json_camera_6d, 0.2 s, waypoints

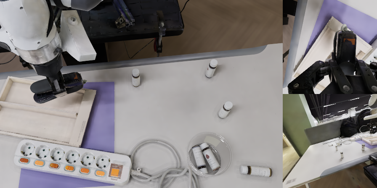R -210 -19 726, -1 46 89, 40 82 -42, 35. Camera 788, 0 -45 -89
{"arm": {"position": [-0.210, -0.019, 0.726], "rotation": [0.917, -0.349, 0.191, 0.398, 0.816, -0.419], "gripper": 0.035}}

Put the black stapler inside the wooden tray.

{"arm": {"position": [-0.258, 0.015, 0.725], "rotation": [0.996, -0.082, 0.043, 0.093, 0.889, -0.449], "gripper": 0.000}}
